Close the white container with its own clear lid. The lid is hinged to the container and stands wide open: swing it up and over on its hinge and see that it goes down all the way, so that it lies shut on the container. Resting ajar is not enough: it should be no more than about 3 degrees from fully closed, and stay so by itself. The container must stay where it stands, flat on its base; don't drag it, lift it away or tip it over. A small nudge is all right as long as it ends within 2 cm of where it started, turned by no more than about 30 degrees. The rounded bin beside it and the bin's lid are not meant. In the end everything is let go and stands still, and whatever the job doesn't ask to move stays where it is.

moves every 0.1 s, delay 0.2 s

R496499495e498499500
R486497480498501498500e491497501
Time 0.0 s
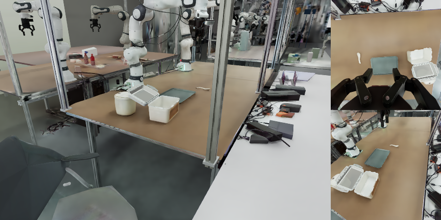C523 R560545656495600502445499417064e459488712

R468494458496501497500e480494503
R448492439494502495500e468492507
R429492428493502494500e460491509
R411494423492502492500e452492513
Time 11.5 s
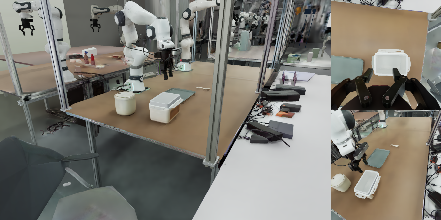C523 R507589587513599495461500408063e433493689

hold
hold
hold
hold
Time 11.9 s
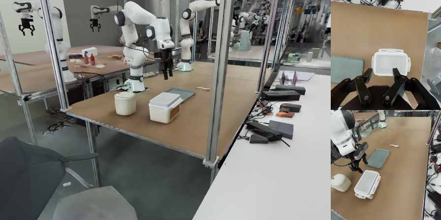C523 R507589587513599495461500408063e433493689

done
